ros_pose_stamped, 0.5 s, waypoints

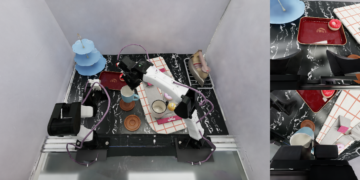R 294 68 178, 31 27 -91, 64 -77 -1, 6. L 350 283 46, 91 -17 -37, -14 -98 10, 91. Camera -124 33 850, 51 2 -86, 0 -100 -3
right_pose: {position: {x: 0.2941, y: 0.0682, z: 0.1775}, orientation: {x: -0.920, y: -0.333, z: -0.194, w: 0.076}}
right_gripper: {position: 0.0059}
left_pose: {position: {x: 0.3502, y: 0.2833, z: 0.0458}, orientation: {x: 0.828, y: -0.032, z: 0.554, w: 0.080}}
left_gripper: {position: 0.0906}

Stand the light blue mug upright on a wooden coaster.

right_pose: {position: {x: 0.2914, y: 0.0808, z: 0.1478}, orientation: {x: -0.926, y: -0.319, z: -0.193, w: 0.062}}
right_gripper: {position: 0.0000}
left_pose: {position: {x: 0.3503, y: 0.2833, z: 0.0459}, orientation: {x: 0.828, y: -0.032, z: 0.555, w: 0.080}}
